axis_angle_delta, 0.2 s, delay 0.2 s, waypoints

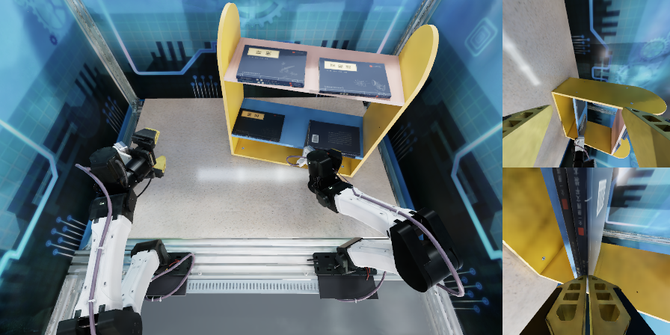R 337 -291 164, 80 -52 -29, 29 -7 95, 0. L 297 282 269, 91 -28 -30, 29 -9 95, 92. Camera -113 1 849, 50 0 -86, 0 -100 -1

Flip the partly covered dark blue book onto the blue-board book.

right position: -1.4 0.5 -0.3; rotation: 0.11 0.40 0.91 2.1
left position: 0.0 0.0 0.0; rotation: 0.33 -0.16 0.93 0.2; gripper: 9.3
